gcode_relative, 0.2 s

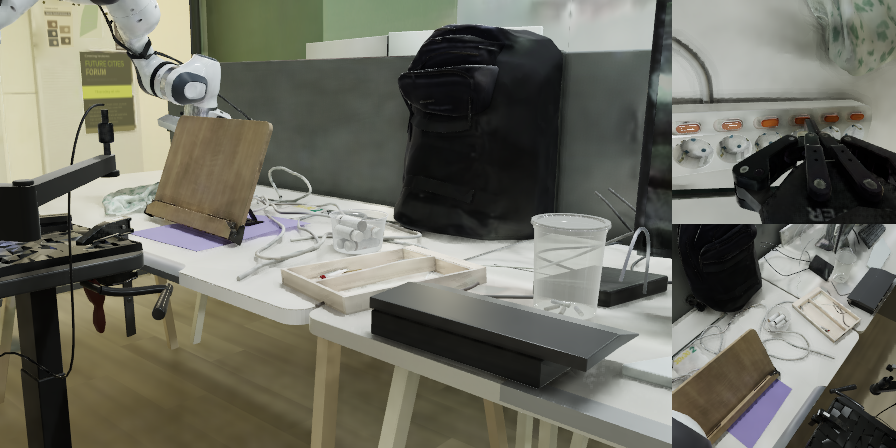R 672 231 64, -3 23 -97, -20 95 24, 0. Camera -435 -1421 337, 70 68 -21, 70 -72 0

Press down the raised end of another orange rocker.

G91 G1 X-0.8 Y3.4 Z-5.6 A0.0 B0.0 C-0.2 S0.2
